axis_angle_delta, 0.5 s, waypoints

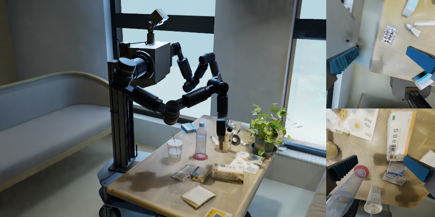R 585 -292 162, 6 0 -100, 7 -100 0, 90. L 462 437 195, 29 1 -96, 3 -100 -1, 92. Base. Camera 768 -1796 899, -30 89 -34, 95 32 0

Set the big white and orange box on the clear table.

right position: 3.4 -6.4 -5.3; rotation: 0.08 -1.00 -0.04 1.0; gripper: 9.1
base: 0.0 0.0 0.0
